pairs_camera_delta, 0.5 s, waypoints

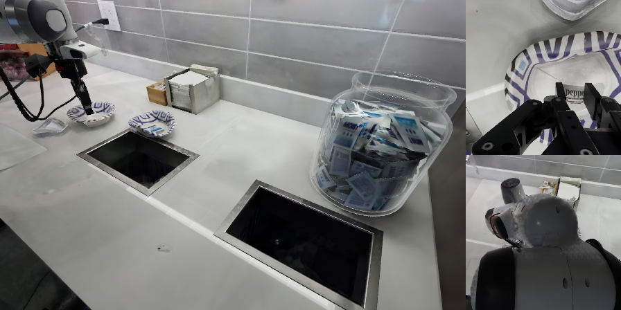R -486 -153 765, -1 80 60, -61 -48 63, 27. Camera 395, 2 -80 -60

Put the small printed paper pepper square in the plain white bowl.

position x=-1 y=+2 z=+19 rotation rx=+0.3 ry=+1.6 rz=+2.0 grip=-27
